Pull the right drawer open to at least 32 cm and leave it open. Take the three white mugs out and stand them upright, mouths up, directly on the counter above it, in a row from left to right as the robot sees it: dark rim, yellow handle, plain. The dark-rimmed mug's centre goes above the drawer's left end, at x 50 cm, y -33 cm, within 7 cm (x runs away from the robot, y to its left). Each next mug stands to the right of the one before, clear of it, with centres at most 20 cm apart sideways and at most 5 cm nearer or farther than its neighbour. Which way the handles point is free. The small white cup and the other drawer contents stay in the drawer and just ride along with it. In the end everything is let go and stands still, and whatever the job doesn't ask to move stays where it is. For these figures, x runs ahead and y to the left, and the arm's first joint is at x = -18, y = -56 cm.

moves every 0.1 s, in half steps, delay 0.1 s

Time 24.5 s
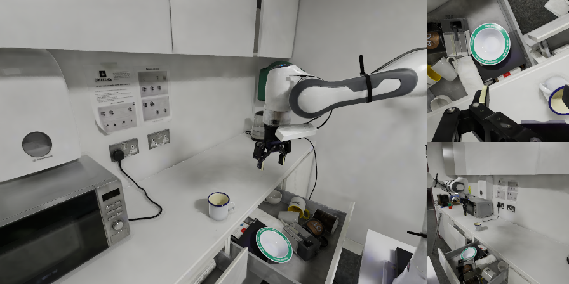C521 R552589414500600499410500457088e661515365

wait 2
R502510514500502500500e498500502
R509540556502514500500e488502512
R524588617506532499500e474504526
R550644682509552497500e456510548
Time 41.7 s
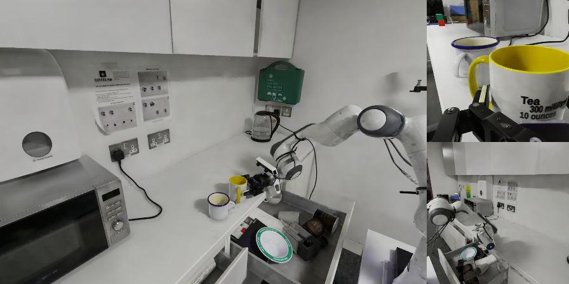C521 R524635455408508462462499593088e646545422

R590430518511486498500
R602428508519478493500
R602430498524474492500
R593434486528470488495
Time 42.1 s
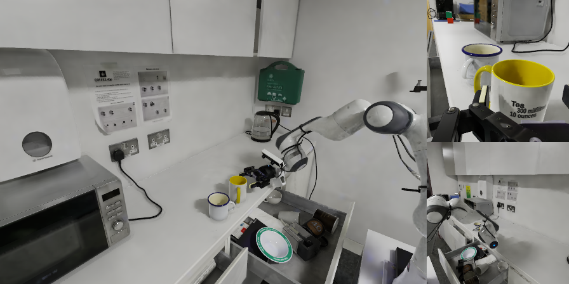C521 R535626459411512455454489588088e650540419

R588438480528470488495
R584442479528470488494
R586442481530470489500
R577450486526472490500
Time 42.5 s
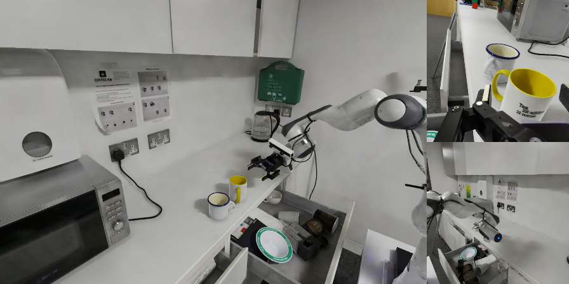C521 R546616457420523445440477577081e654533412

R570456491524476492500
R548474493515484496500
R531488497509490497500
R521500497504494499500
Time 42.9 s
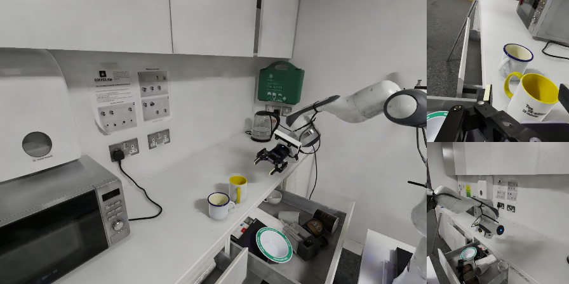C521 R553610456426531441433472569080e655529408

R516506499
R514506498
R514504500
R512504500
